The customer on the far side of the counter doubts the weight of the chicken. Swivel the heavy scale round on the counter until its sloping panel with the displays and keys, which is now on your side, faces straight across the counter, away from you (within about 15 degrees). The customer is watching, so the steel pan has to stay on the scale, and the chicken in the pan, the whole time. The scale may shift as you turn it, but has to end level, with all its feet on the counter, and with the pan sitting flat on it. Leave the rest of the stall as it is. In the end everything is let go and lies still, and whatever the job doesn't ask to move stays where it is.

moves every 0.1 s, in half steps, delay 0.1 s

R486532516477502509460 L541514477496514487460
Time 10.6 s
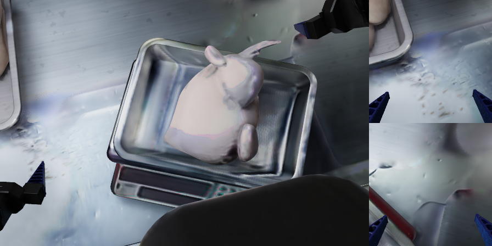C573 R561633345471582549586500551104e617605274 L416666282504559580600501495104e423637164

R470562532455502519460 L582528456491526477460
R467580534449506524460 L593534437487528474460
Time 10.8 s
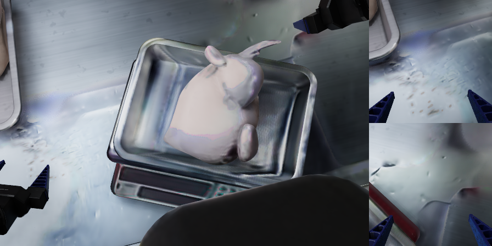C573 R558639348465586536586514550070e612606278 L425668278517561578599492485072e423635161

R472582531451510524460e437498553 L602530430487530472460
R475586519453512522460e442496543 L602524426487530472460
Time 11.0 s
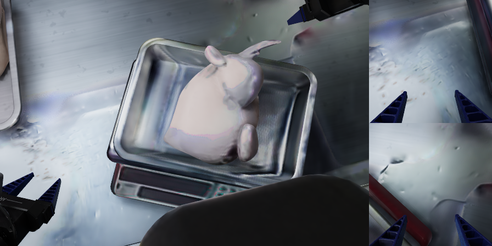C573 R554648351458588521585530544042e605606284 L436670271532561573595481474045e424632158

R482584516457516521460 L600520424487528472460
R481584504461518521474 L601516422489528474471
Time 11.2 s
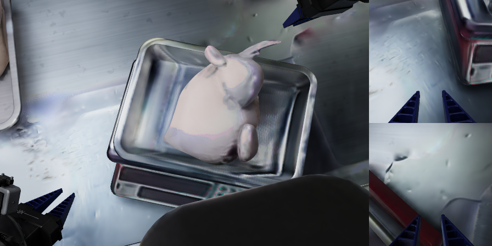C573 R552656352452587510584542534009e599607288 L446672264545560566589471465013e426629155

R483582494461518521491 L601514420489528474488
R483590472459520519500 L603516432491528477500
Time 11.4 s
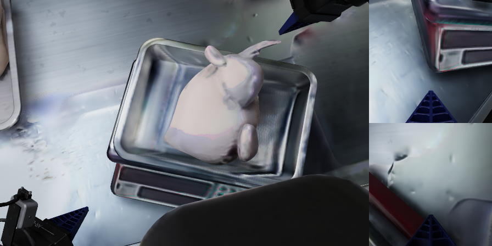C573 R550665352446584502582552523000e593608291 L457673255557557559582462457000e427628153

R481594455457524519500 L604520447492526481500
R492560469474516511500 L562512470496514487500
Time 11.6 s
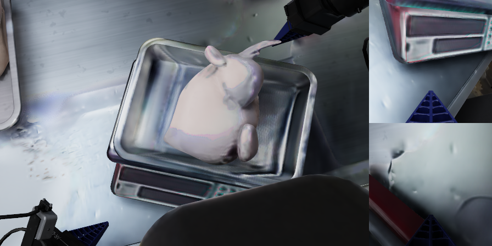C573 R548674348440580494580560508000e588610292 L467676250566555551575455451000e429628152

R499518490492506503500 L519502490499504496500
Re498492504
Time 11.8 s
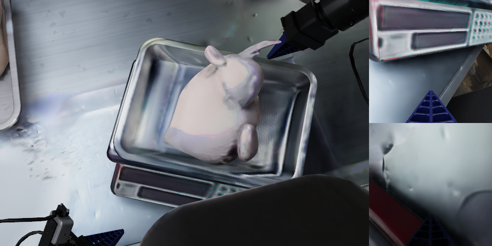C573 R548677346439579493579561504000e587611293 L470676249568554550573454450000e429628152

hold
hold
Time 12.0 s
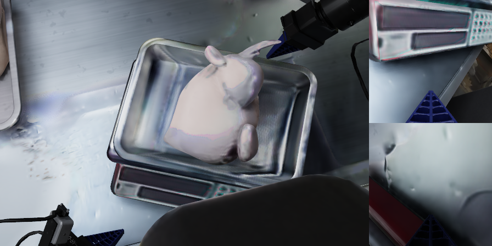C573 R547677346439579492579561504000e587611293 L470676249568554550573454450000e429628152

hold
hold
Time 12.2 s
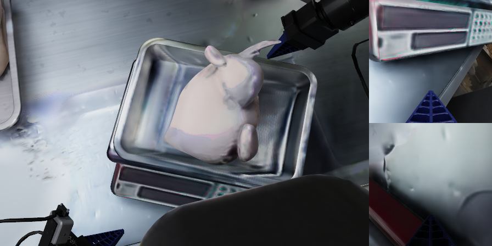C573 R548677346439579493579561504000e587611293 L470676249568554550573454450000e429628152

hold
hold
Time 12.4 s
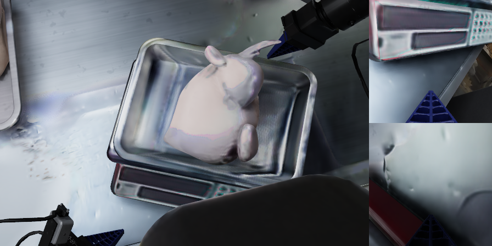C573 R548677346439579493579561504000e587611293 L470676249568554550573454450000e429628152

hold
hold
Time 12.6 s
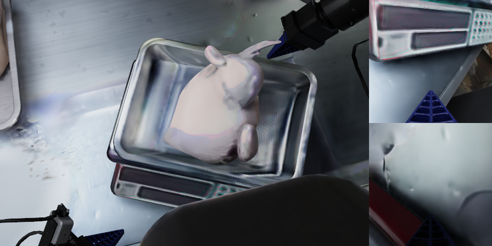C573 R548677346439579493579561504000e587611293 L470676249568554550573454450000e429628152

R500514486491508505500 L504516517502502500500
R498528469481514508500 L508530533
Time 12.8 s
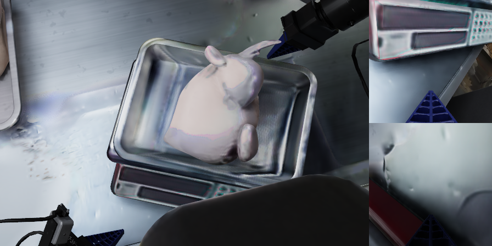C573 R547677346438578492578563501000e587612292 L470677249568554549573454449000e429630153

R499546458475520509500 L514542552504502502500
R494552453472522513500 L517550559506504503500
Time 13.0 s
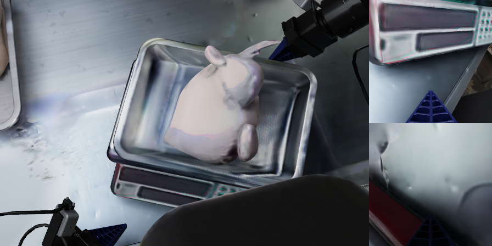C573 R547681342435575490576565490000e588615291 L471682254568555549573455449000e428634157

R495546457472522513500 L516536552506506503500
R494530465472522513500 L511524544504506502500
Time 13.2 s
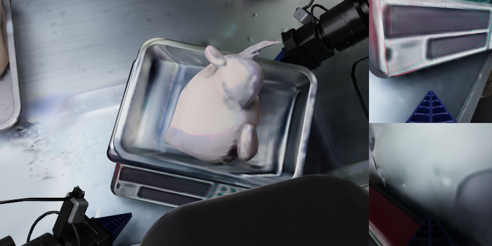C573 R546687337430571488571566477000e589618289 L472686259568555549573457446000e427638162

R498512482485512508500 L505510525
R499504492494504501500 L503504510
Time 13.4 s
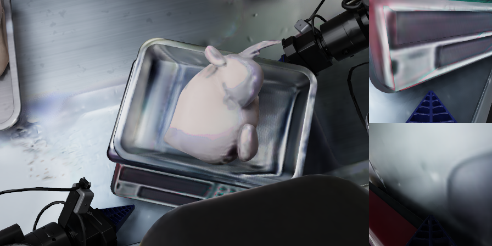C573 R546688335428568488568567469000e588619289 L473687262569554548572458445000e426640165

hold
hold
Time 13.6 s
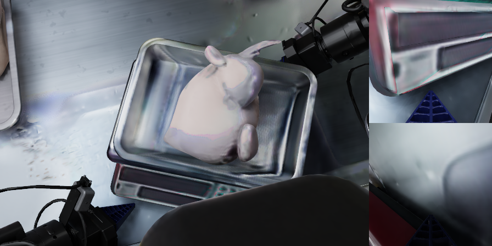C573 R546688335428568487568566469000e588620288 L473687262569554548572458445000e426641166

hold
hold
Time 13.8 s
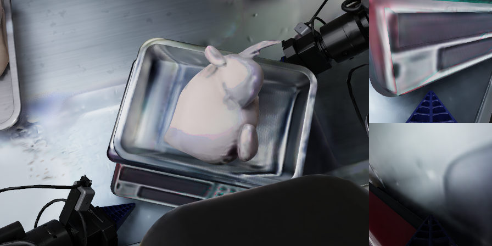C573 R546688335428568487568566469000e589620288 L473687263569554548572458445000e426641166

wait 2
R499498494498500502500 L501498504
R494498487496502503500 L506498513500502500500
R492500481495502505500 L508498517502504502500
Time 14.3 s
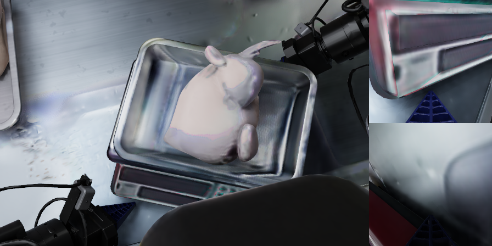C573 R545688333427567487567567467000e590621287 L474687264569554548572458445000e426641167

R494502481495500505500 L506500519
R496502481 L500500518502504502500
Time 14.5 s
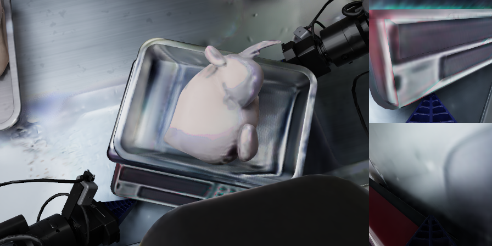C573 R545688332425565486565567466000e591623286 L474687266569555548572459443000e425642169

R497502479496498501500 L497500520
R499500474496496501500e516506488 L495494526504502502500
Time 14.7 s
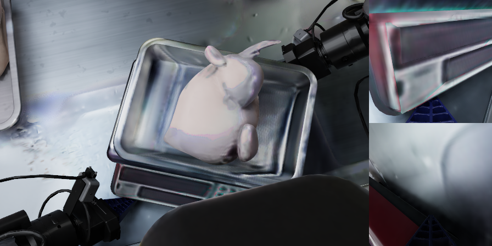C573 R545688331425565487565568465000e593624284 L474688266569556546571459443000e424643171

R501500464494492501500 L492488531
R500502456494490499500 L487482537506502501500
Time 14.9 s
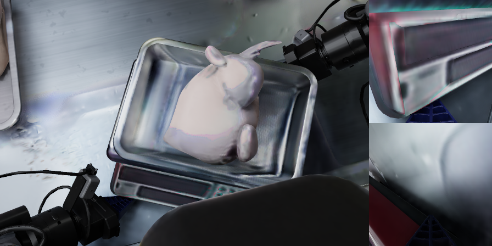C573 R545688330425565486565568465000e595624283 L473689268569557545571460442000e423644173

R498498453494488499500 L487480539506502501500
R498496453494486501500 L487478541508500501500
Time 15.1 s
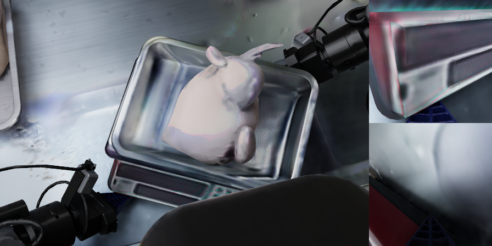C573 R546688327426566485567566466000e597625281 L471689270569558544571460442000e422644176

R498494453496486503500 L489478537508502501500
R498496453496488503500 L489480537508502501500
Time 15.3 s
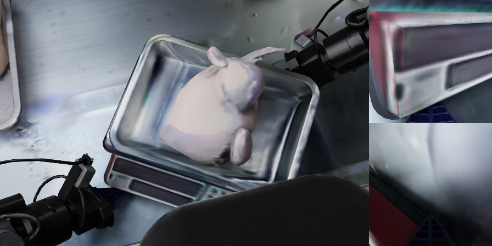C573 R547688325427566483568566468000e599625280 L469689272568559544571461441000e420645178

R498496455496488503500 L492482535508502501500
R497496459497488506500e522494487 L492484535508502501500
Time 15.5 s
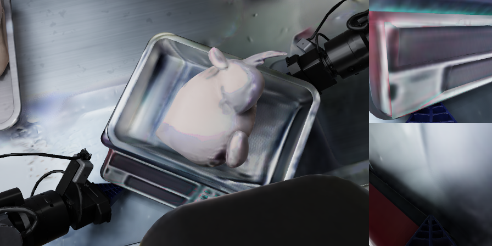C573 R548688324427566483568566468000e600625279 L468689274568559543571462440000e419645181

R495498441497486506500e536498474 L489484539508502501500
R498506439496488501500 L489484541508500501500
